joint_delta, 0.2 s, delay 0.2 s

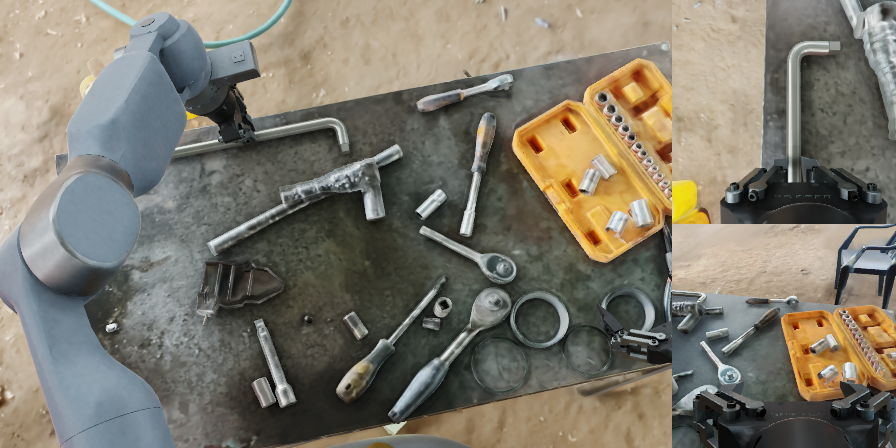R joints -118 71 71 135 26 -30 -30, 293 -343 143, 77 19 -60, 24 -97 0, 103. L joints -30 -76 109 -42 -64 9 54, 636 130 17, 1 -26 -96, -100 -6 1, 16. Camera 119 75 1219, 28 -4 -96, -14 -99 0

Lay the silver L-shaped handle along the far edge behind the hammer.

L503500498507501499502484
